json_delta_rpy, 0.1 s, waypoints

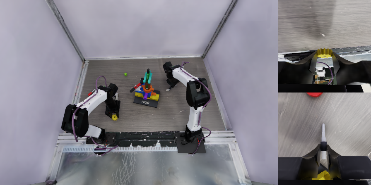R 395 -233 54, 25 -40 -88, -82 -58 3, 17. L 143 210 69, -15 -11 -98, 2 -99 10, 45. Camera -164 11 956, 49 2 -87, -1 -100 -3

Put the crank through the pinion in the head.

{"right": {"position": {"x": -13.1, "y": 15.1, "z": 54.0}, "rotation": {"roll": -1.3, "pitch": -6.6, "yaw": 18.6}, "grip": 0.00}, "left": {"position": {"x": 17.4, "y": -21.3, "z": 22.7}, "rotation": {"roll": -10.2, "pitch": -11.1, "yaw": -14.7}, "grip": 0.00}}
